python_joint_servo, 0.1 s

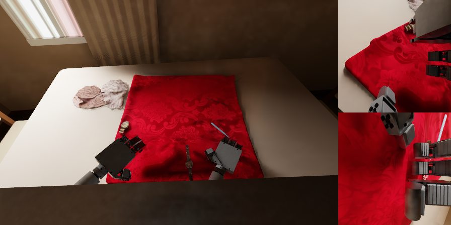R joints -109 113 -145 58 55 102 101, 353 -266 5, 32 -12 -94, -39 89 -25, 9, tips -61 -81 123, -60 -95 119, -36 -110 118, -6 -90 63. L joints -41 -108 -98 123 -88 -55 -55, 295 173 93, 3 7 -100, 97 -24 1, 84, tips -58 67 139, -76 159 130, -55 188 129, -11 105 32. Torso joints 60. Base. Camera 55 3 718, 62 -1 -78, -3 -100 -2
right.servo_j([-1.903, 1.979, -2.527, 1.011, 0.968, 1.788, 1.769])
right.gripper.move(0.009)
right.move_thumb(-0.061, -0.081, 0.123)
right.move_index(-0.060, -0.095, 0.119)
right.move_middle(-0.036, -0.110, 0.118)
right.move_ring(-0.006, -0.090, 0.063)
left.servo_j([-0.719, -1.880, -1.714, 2.146, -1.533, -0.958, -0.952])
left.gripper.move(0.084)
left.move_thumb(-0.058, 0.067, 0.139)
left.move_index(-0.076, 0.159, 0.130)
left.move_middle(-0.055, 0.188, 0.129)
left.move_ring(-0.011, 0.105, 0.032)
torso.move(0.060)
base.move(0.000, 0.000, 0.000)

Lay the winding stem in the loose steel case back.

right.servo_j([-1.911, 1.973, -2.536, 1.038, 0.962, 1.783, 1.752])
right.gripper.move(0.025)
right.move_thumb(-0.060, -0.077, 0.127)
right.move_index(-0.062, -0.100, 0.125)
right.move_middle(-0.038, -0.116, 0.123)
right.move_ring(-0.006, -0.090, 0.064)
left.gripper.move(0.086)
base.move(0.000, 0.000, -0.001)
